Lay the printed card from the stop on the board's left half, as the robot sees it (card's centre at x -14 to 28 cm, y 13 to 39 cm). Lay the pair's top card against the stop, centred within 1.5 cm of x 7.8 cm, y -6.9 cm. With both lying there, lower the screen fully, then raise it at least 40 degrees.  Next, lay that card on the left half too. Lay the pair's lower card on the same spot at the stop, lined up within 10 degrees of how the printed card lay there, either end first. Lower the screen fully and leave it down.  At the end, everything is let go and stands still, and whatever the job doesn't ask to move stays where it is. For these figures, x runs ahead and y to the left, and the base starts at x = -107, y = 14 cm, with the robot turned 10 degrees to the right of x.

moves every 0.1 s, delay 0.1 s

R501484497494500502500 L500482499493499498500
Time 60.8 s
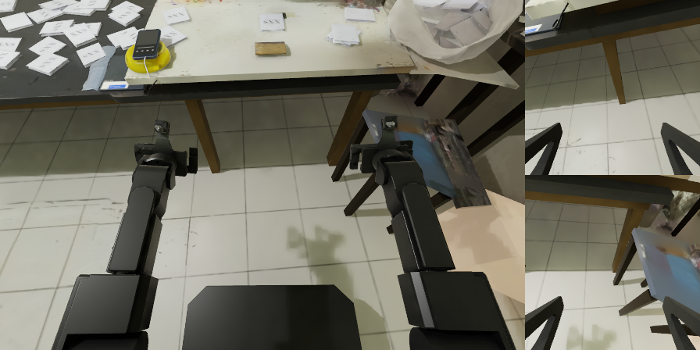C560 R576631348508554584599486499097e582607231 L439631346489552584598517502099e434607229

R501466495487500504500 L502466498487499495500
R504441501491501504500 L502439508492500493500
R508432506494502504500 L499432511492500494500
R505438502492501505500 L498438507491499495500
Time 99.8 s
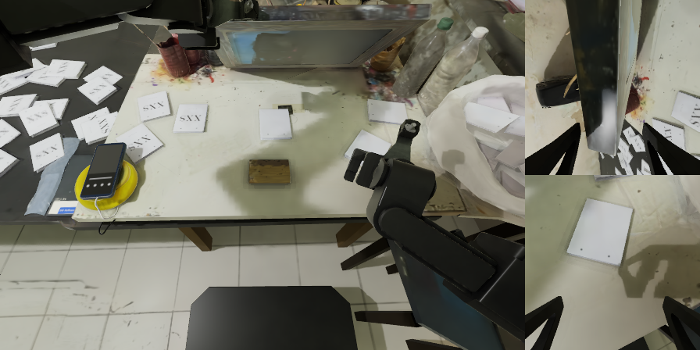C560 R566614318526578556592498460097e608590252 L473564378499557582501582443062e407518300

L500532468492501500493
L501537463490502500500
L501542462488502500500
L501544462488502500500e491525492
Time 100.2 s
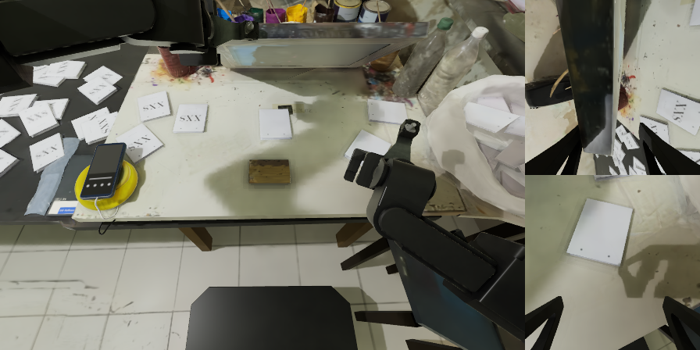C560 R566614318526578556592498460097e608590252 L473570371499561579501579439054e405522298

L501543464489502500500e492525492
L501544465489501499500
L500542467489501499500
L500541468489501499500
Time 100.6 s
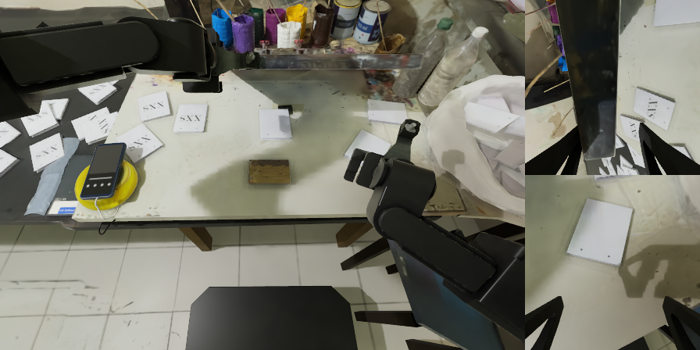C560 R566614318526578557592498460097e608590252 L473579363499567574500574433055e404527297

L499546467488501500500
L499547467488501500500
L498542470489501500500
L498544471489501500500
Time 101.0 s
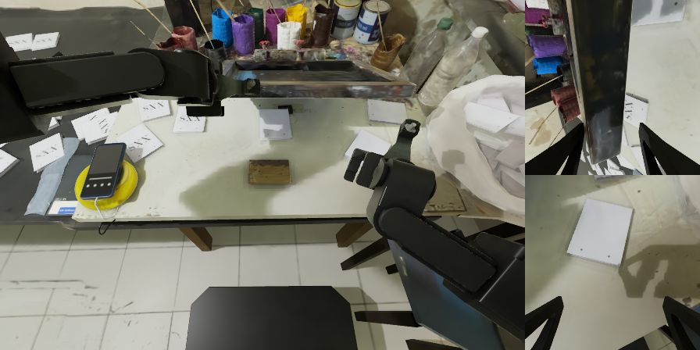C560 R566613318526578557592498460097e608590252 L473592355500575566500566425055e403533296

L498545473489500500500
L498543475489500500500
L497546477489500500500e502525494
L497547480489499501500e504526495
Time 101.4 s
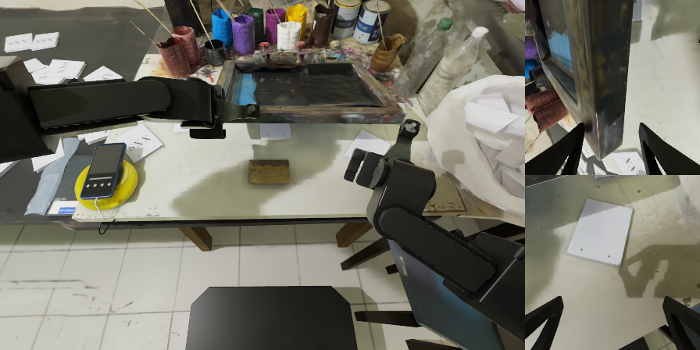C560 R566613318526578557592498460097e608590252 L473603350501580560500560420055e403537295

L497543482490498500500
L498538486492499500500
L497537488493499500500
L497531489494499501500
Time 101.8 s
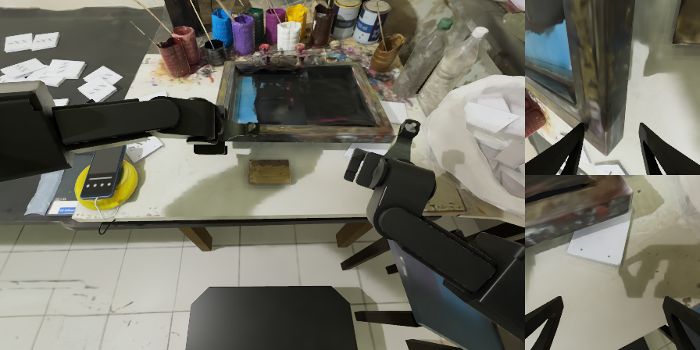C560 R566613318526578557592498460097e608590252 L473616346501586552500552414055e405544294

L497527488495499501500
L497524490
L497524490
L497522489497499501500
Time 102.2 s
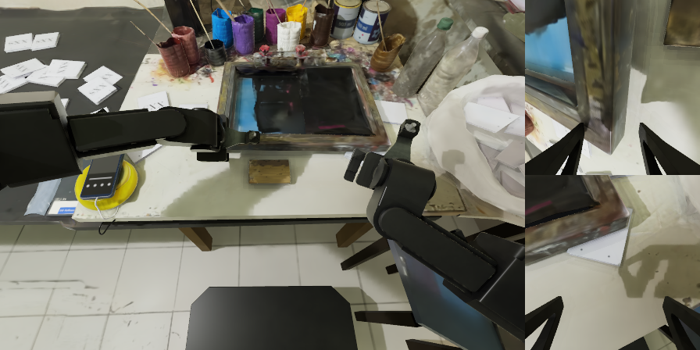C560 R566613318526578557592498460097e608590252 L473622345501587549500549413055e407547294

L497517491
L497516491
L497514491
L497512491
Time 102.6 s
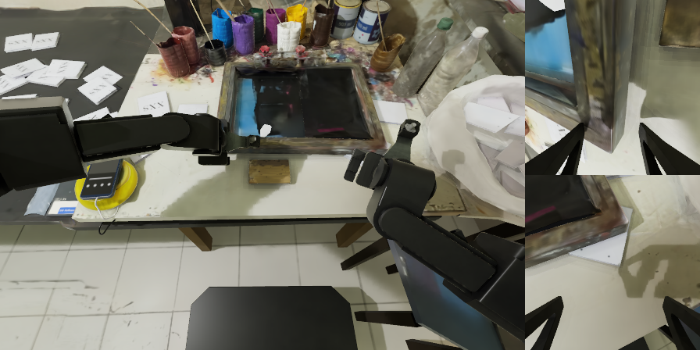C560 R566613318526578557592498460097e608590252 L473625345500587549500549413055e408548294

L497504492505500500500
L497496494512499500500
L502494489513501499500
L504492491516502498500
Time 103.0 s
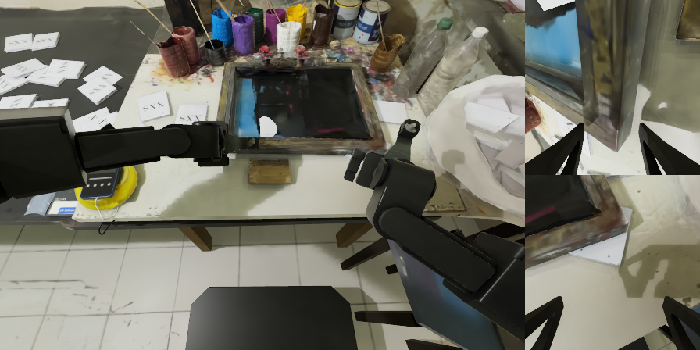C560 R566613318526578557592498460097e608590252 L472624347498579561500561421055e407551293

L503498489515501498500e493519485
L501502489515501499500
L501504490514500498500
L500504493514500498500
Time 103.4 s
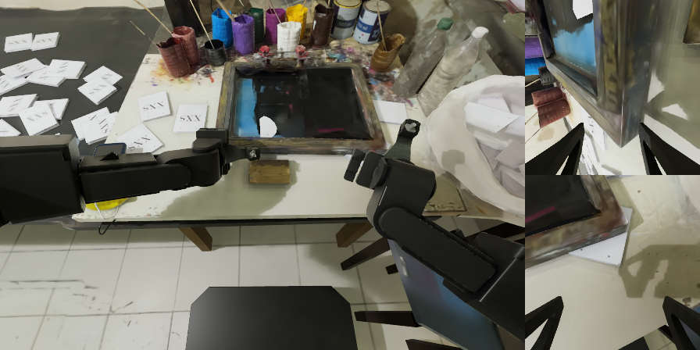C560 R566613318526578557592498460097e608590252 L472622346499563578498578437055e406556289

L499505494507500499500
L498507494
L497502498
L498502498
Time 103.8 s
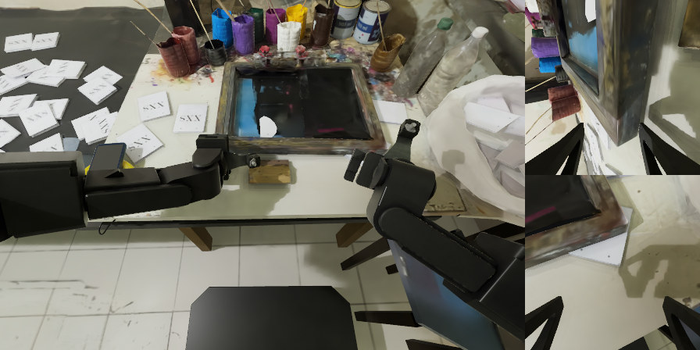C560 R566613318526578557592498460097e608590252 L473622345500551586499586449055e406560286

L498502498
L497502498
L498501498
L500501498
L500501498
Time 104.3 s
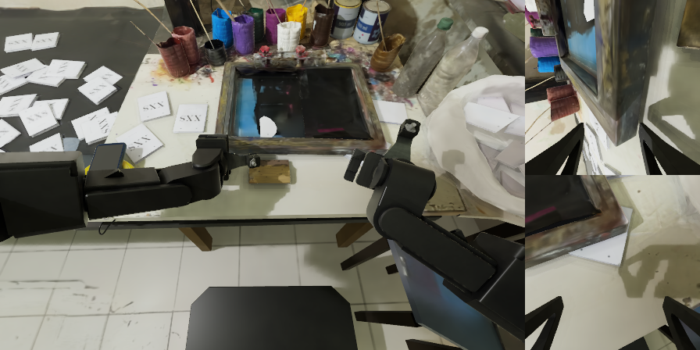C560 R566613318526578557592498460097e608590252 L473622345500552585500585448055e406560286

L500501498
hold
hold
hold
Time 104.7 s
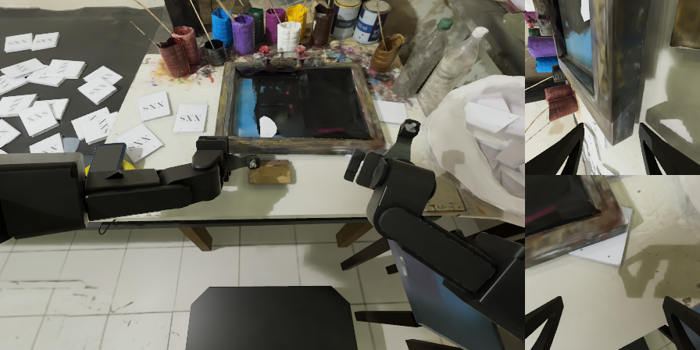C560 R566613318526578557592498460098e608590252 L473623344500553585500585447055e406561286

hold
L500499502
L500499504
L500499507
L499499509
L499498511
L499496512
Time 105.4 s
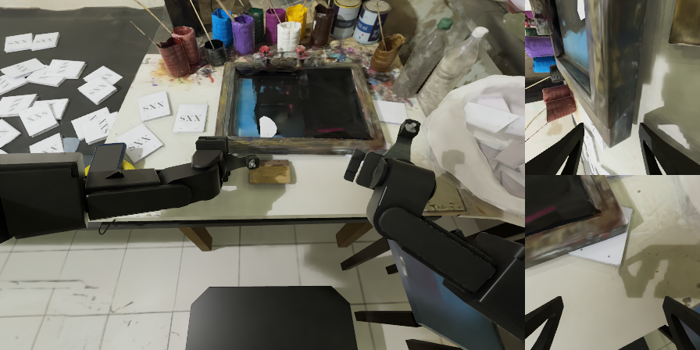C560 R566613318526578557592498460098e608590252 L472624345501554584500584446055e406561286

L501495512
L503494513
L503490513
L502486514
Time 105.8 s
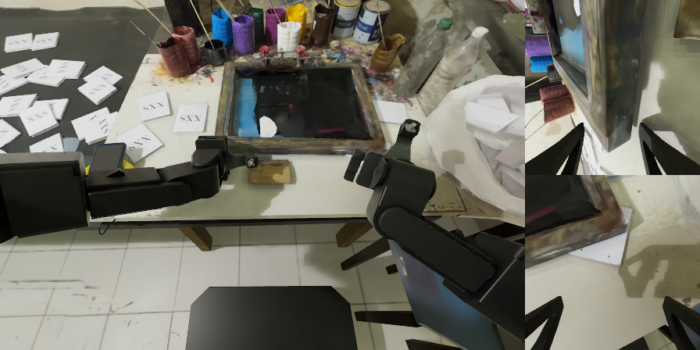C560 R566613318526578557592498460098e608590252 L472625346500554584500584446054e406561286

L502478516
L502470517
L503454517
L505438520503500498500
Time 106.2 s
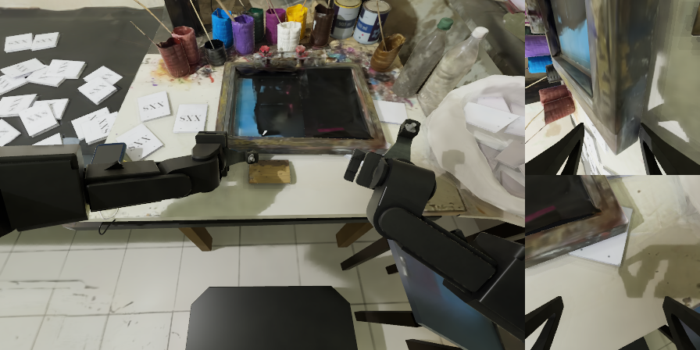C560 R566613318526578557592498460098e608590252 L471623348499557582498582443054e406558288

L505426525505501497500
L505424529507501497500
L504424534507500497500e493469508
L503424536507499498500e495470508
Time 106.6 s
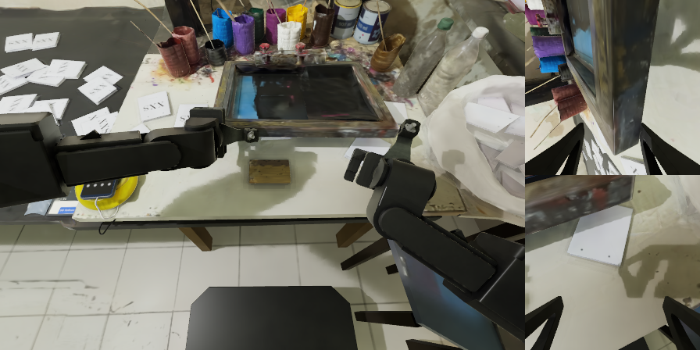C560 R566613319526578557592498460098e608590252 L472606351499560580497580440055e403548290

L502427536506499497500
L502431535506500498500
L501435537506499499500
L500439538505499499500
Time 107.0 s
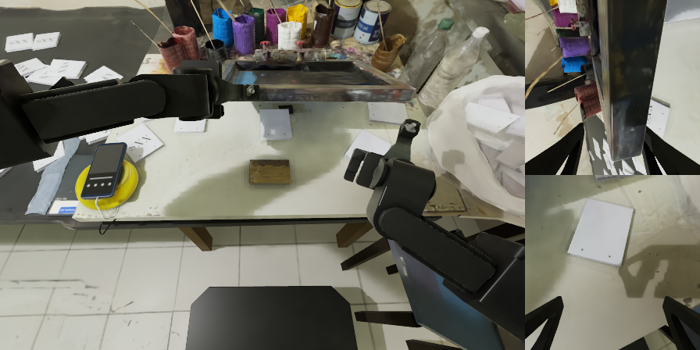C560 R566613318526578557592498460098e608590252 L473586360501559580498580441055e402538293

L499442542504498499500
L498443544504498499500
L498445547504498500500
L498447547504497500500e516476513
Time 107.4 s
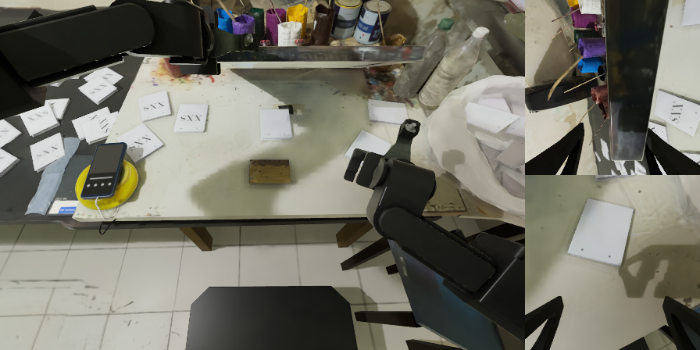C560 R566613318526578557592498460098e608590252 L473570372501560580498580440055e404528297

L498458538504497499500e513483510
L498469527503497498500
L497477509
L498476500503499500500
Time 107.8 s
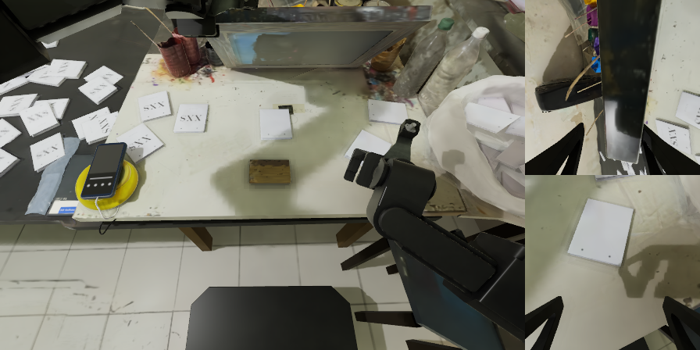C560 R566613318526578557592498460098e608590252 L473561382500559580499580441055e408523300

L500470488503500499500
L502464478503501499500
L503469485504502500500
L506481494504502500500
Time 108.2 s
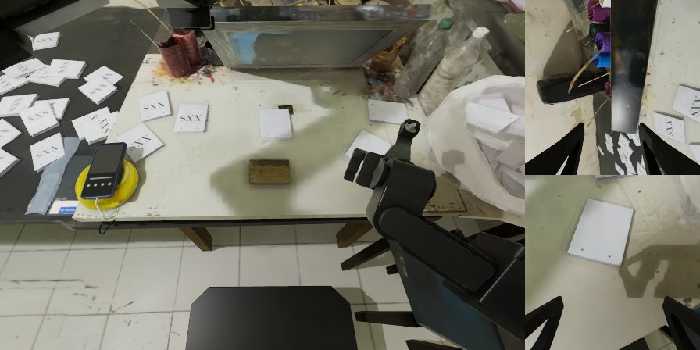C560 R566613318526578557592498460098e608590252 L472555377499560580500580440055e405521299

L504488500
L504490500
L504490500
L504490500
L503490501
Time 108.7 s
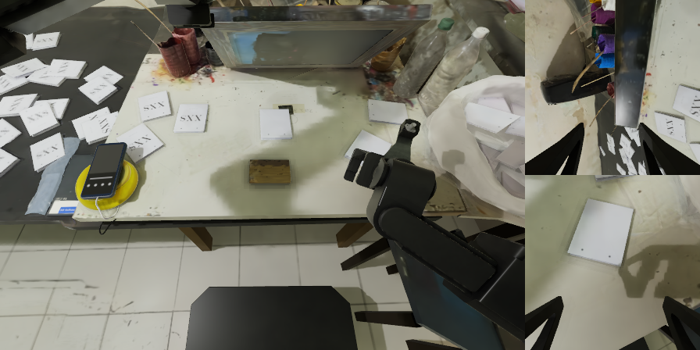C560 R566613318526578557592498460098e608590252 L472553376499559581500581441055e405521298

L501492501
L500495501
L500497500
L500498500
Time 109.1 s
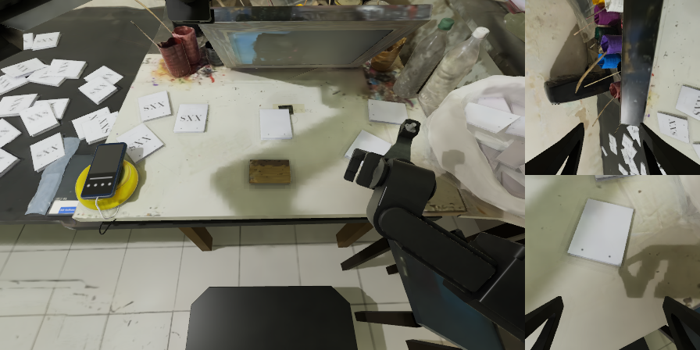C560 R566613318526578557592498460098e608590252 L473552376500558582500582442055e405520298

hold
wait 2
R501500505499501501500 L503508489499496496500
R503501509498503501500 L506518477497491492500
R504501512498504501500e487510496 L511529470495494491500
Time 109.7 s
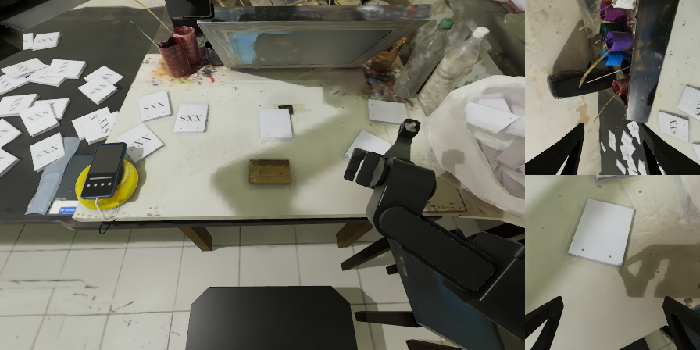C560 R566613319525579556592499460098e607590252 L472549375496555583506583445055e405521298

R504502513498504501500e483514493 L511539468493494492500
R503508509496506503500 L509537468494491491500
R505511504495505501500 L510530473495493492500
R506510507496506501500 L512533475494493492540
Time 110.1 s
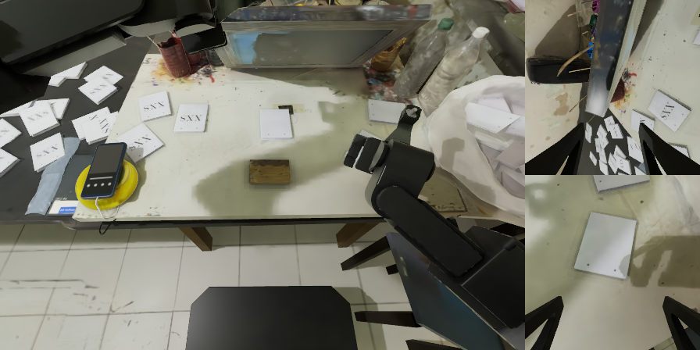C560 R567611325526579555590500457098e602594252 L475559365493560580524579443055e405531297

R504511508495507503500e463523484 L515534477494489489540e512525502
R505511511494507502500 L521540480493489487532e517527504
R505513509494508505500 L521541484493490489512
R505514509494507504500e471509500 L519542489493488489500
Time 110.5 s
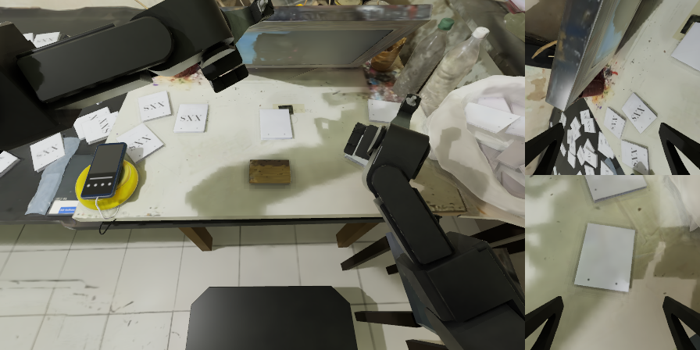C560 R568611330528581552588500452098e589601248 L478566360490564577545572446096e408538298

R509511512495506501500 L517542492493487489500
R506508514496507503500 L515542496492486489500e523525503
R503506515496505502500e475503511 L513540497492486489500e522521503
R504507512496506503500 L512541496492486490500
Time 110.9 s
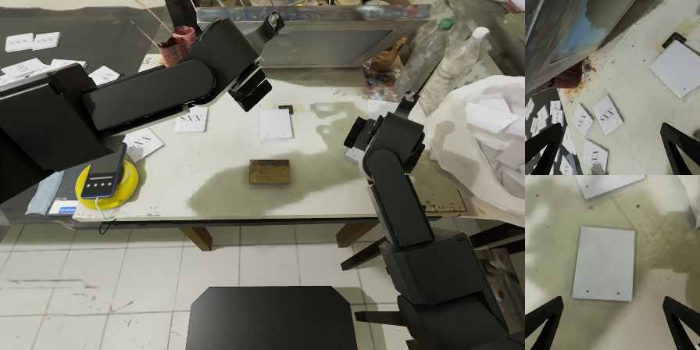C560 R570614335529585545584500445098e579604250 L486579357490570571568557454099e417550299

R503509511496505503500 L514545493492486490500
R504508511497504501500 L514546494492486490500
R504508511497504501500 L514541497493485489500
R502510509497503502500e481500507 L513538501493485489500e525517500
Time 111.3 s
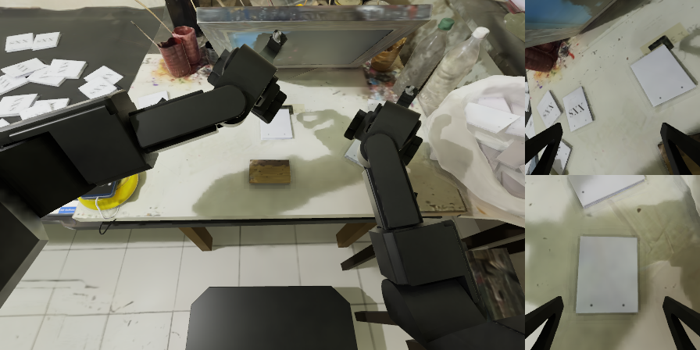C560 R571615340530587540581500441098e574604254 L492591356490576564584541464099e426559299

R501510508497503501500e479501504 L515539502492485489500e526514500
R498512504497503503500 L514536506493486491500
R500512504 L517536507493486490500
R503512503 L516540508491484489500
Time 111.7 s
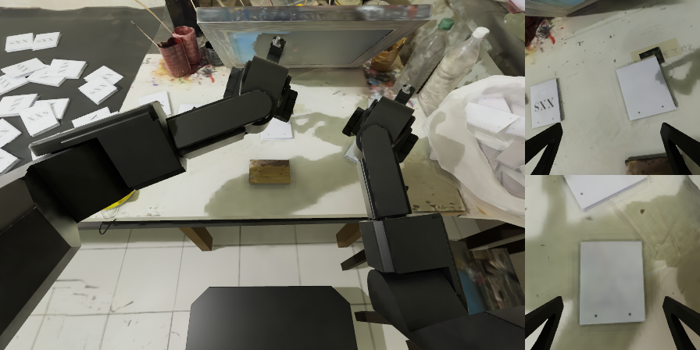C560 R572618343530587538579500438098e569604256 L499600359492581558595523480099e437565300

R501512502 L515539511491484489500
R501512502e492501499 L514538512492484489500e533513496
R500511502e492501499 L512538509492484489500e532512495
R498509501 L504529504494490496500
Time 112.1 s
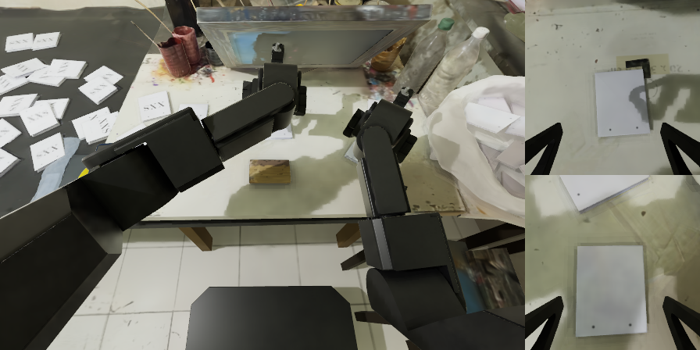C560 R573620344531587538579499438098e568604256 L507608365497585553600506496099e448570299

R498509501 L502530500494495498500
R499509501 L502532501495497499500
R499509501 L502534499494497499500
R499507500 L502527495495498500500
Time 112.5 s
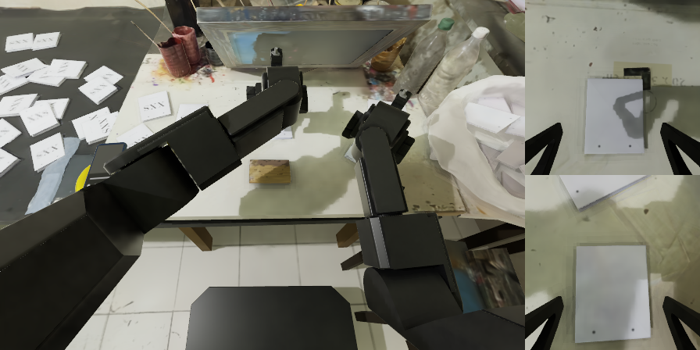C560 R573622345531587538578499438098e567604256 L509615370498586551600500505099e455572298

R498507500 L499524494495498501500
R498506501 L499524495496499501500
R498507500 L501524495496499500500
R498506500 L500523493496499500500
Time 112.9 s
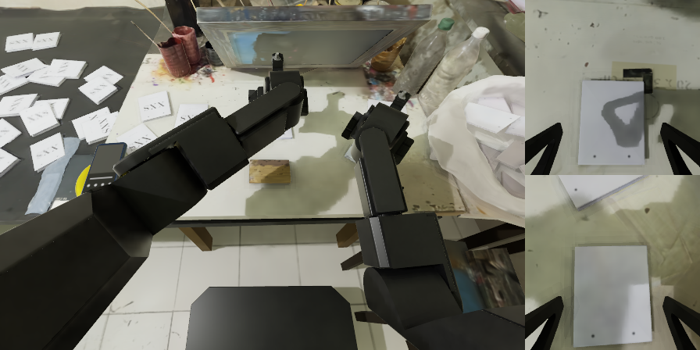C560 R573623345531587538578499438098e567604256 L510618371497586550600500506099e458572298

R498506500 L500523493496499500500
R498507500 L500524493495499500500
R498507500 L501524493495499500500
R497506500 L500520492496499500500
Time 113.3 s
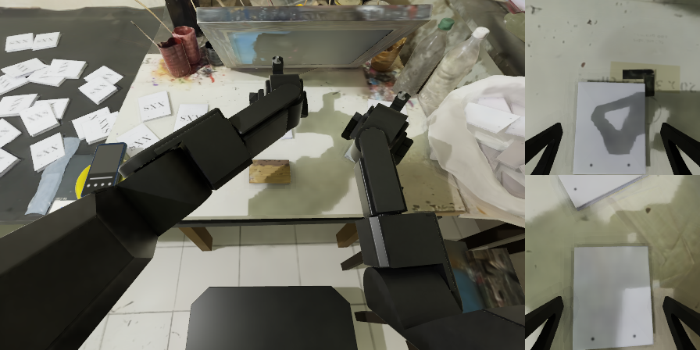C560 R573624345531587538578499438098e567604256 L510621372497587550600500506099e459573297

R497505500 L499517491496499500500
R497504500 L499516491496500500500e499501499
R498504500 L499516491496500500500e499501499
R498504500 L496511494
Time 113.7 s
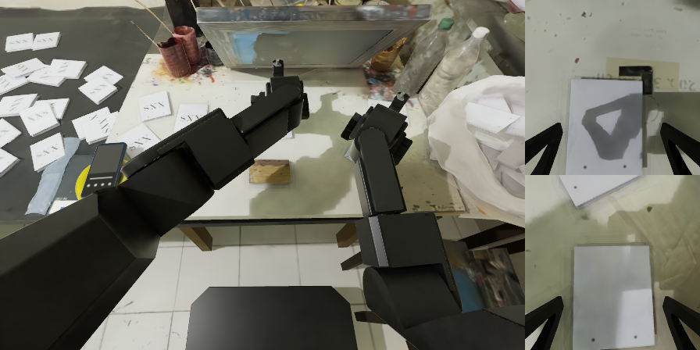C560 R573625346531588537578499438098e567604256 L512623372499588548600498506099e460573297

R499503500 L496510495
L497508497
L498507496
L499506496
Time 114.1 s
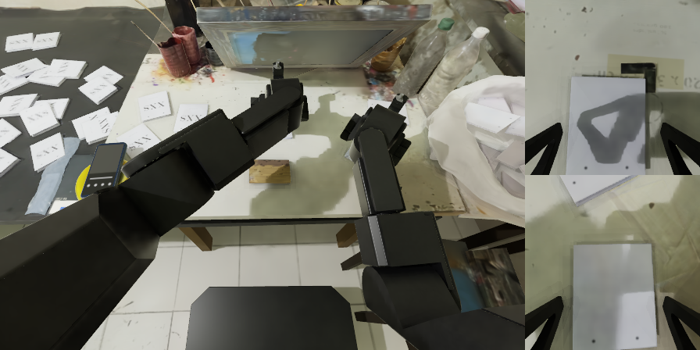C560 R573626345530588537578499438098e566604256 L511624371498588548600499506099e460573297

L500504497
L500502498
hold
hold
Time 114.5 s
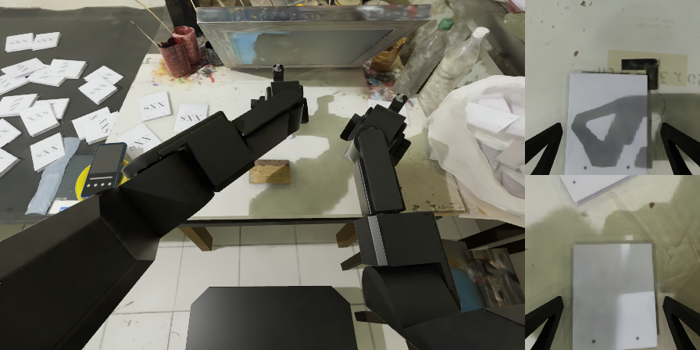C560 R573626346530588537578499438098e566604256 L511626370498588547600499506099e460573297

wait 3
R502503501500498500500 L497503502500502500500
R504507503 L495506503500503500500
R506510501 L493509502
R504511499 L495510500
R503509498 L499509499
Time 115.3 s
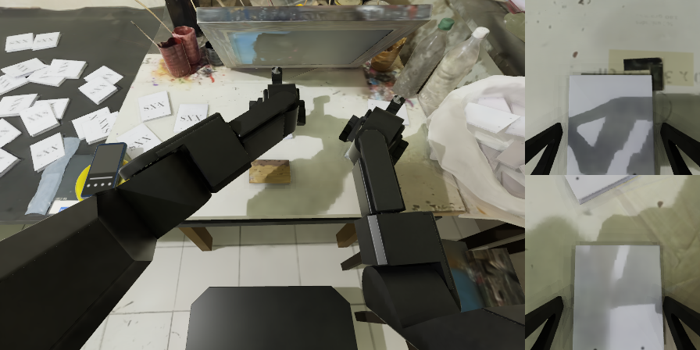C560 R573628347528588538580500439098e566604256 L510628371499588547600500503099e459574297

R503508498 L501507500
R503507497 L501505500
R502507496 L501503500
R502505497e508499498 L501504499
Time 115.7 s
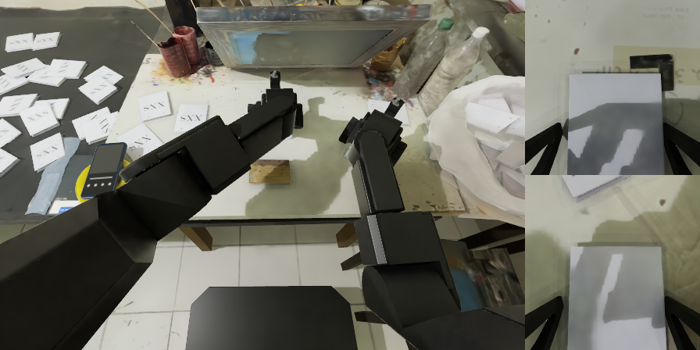C560 R573630347529588538579500439098e567604256 L509630371498588548600500503099e459574296

R502504496e508499498 L501504499
R501504496499498498495 L501504498499500500495
R501504496499499498495 L501504498499500500495
R501503497499499499495 L501504498499499500490e501497502
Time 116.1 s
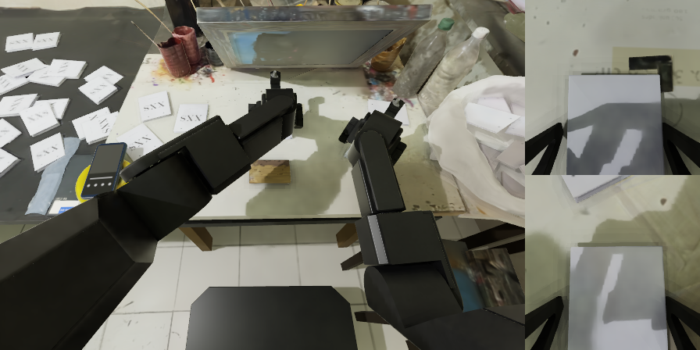C560 R573630347528588538579501439096e567604256 L509630372499588548600500502096e459574296

R502503497499499499490 L500504498499499500490e501497502
R502503497499499499495 L500503498499501501490
R501503497499499499490 L501503498499501501491
R501503497499500499492 L502503498499501501495
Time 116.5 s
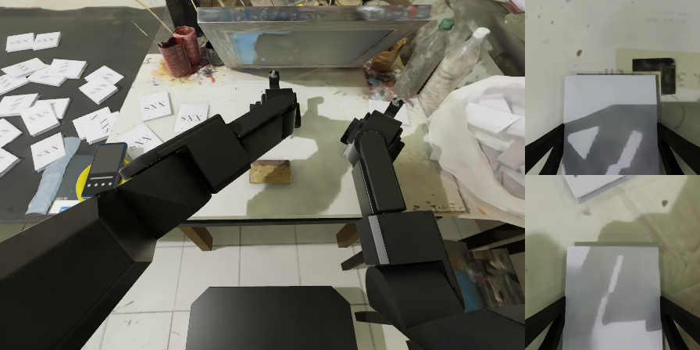C560 R573630348529588539580501439087e568604256 L509630372498588548600499505087e459574297

R501503497499500500495 L501503498499501501495
R501503497499500500495 L501503498499501501495
R501485497499500500505 L501485498499501500505
R501468497 L501468498
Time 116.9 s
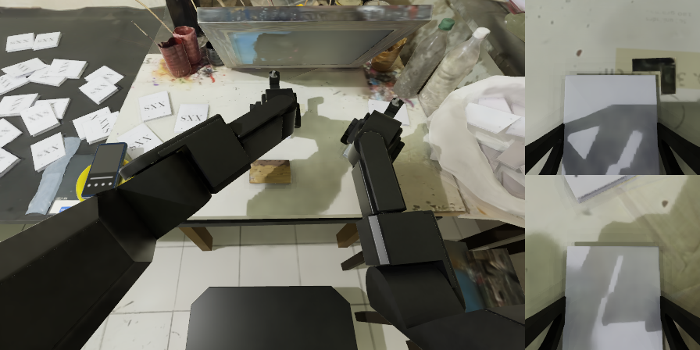C560 R573630347529588537580500440087e568604256 L509630371498588547600500505087e459573297

R501470503 L504469503502502500500
R500477509505500499500 L505474510505503500500
R499487507504500500500 L505480510504502500500
R499488507504500500500 L504483508504502500500
